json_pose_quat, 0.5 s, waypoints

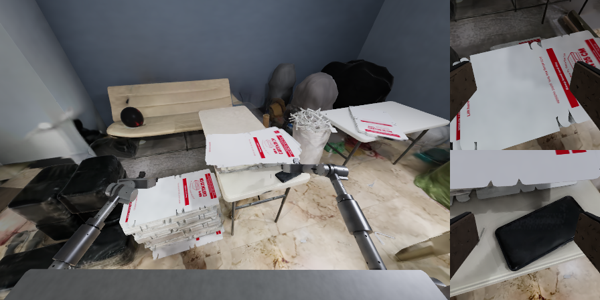R 726 -388 113, 72 3 -70, 2 -100 -3, 78. L 661 447 76, 73 1 -69, 1 -100 0, 78. Base. Camera 80 0 781, 77 0 -63, 0 -100 0
{"right": {"position": [0.726, -0.388, 0.113], "rotation": [0.016, -0.921, -0.003, -0.389], "gripper": 0.078}, "left": {"position": [0.661, 0.447, 0.076], "rotation": [0.005, -0.918, -0.006, -0.397], "gripper": 0.078}, "base": [0.000, 0.000, 0.000]}

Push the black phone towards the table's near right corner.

{"right": {"rotation": [0.017, -0.921, -0.003, -0.390]}, "base": [0.016, 0.019, -0.015]}
